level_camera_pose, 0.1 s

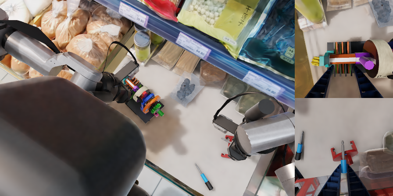R 303 779 102, 9 100 3, 61 -8 79, 11. L -80 803 311, 34 88 33, 69 0 -72, 43. Camera 886, 0 94 33, 100 0 0
R576695275509600503561492579011 L480701328534588533569500428043

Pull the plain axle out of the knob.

R565700276497598517577492563000 L478697326534588533570500428042
